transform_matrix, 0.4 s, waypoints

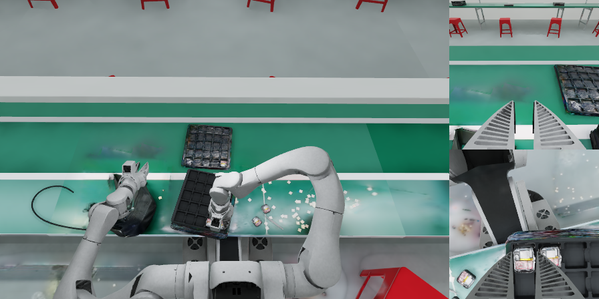R 278 41 120, -9 1 -100, 25 97 -1, 36. L 545 414 194, 82 -1 -58, -1 -100 0, 30. Camera -94 34 1341, 54 -1 -84, -1 -100 1
right matrix: -0.965 0.247 -0.091 0.278 0.247 0.969 0.012 0.041 0.091 -0.011 -0.996 0.120; gripper: 0.036
left matrix: 0.577 -0.007 0.817 0.545 -0.004 -1.000 -0.007 0.414 0.817 0.001 -0.577 0.194; gripper: 0.030

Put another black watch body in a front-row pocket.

right matrix: -0.965 0.245 -0.088 0.280 0.245 0.969 0.013 0.042 0.089 -0.009 -0.996 0.118; gripper: 0.031
left matrix: 0.577 -0.007 0.817 0.545 -0.003 -1.000 -0.006 0.414 0.817 0.001 -0.577 0.195; gripper: 0.031
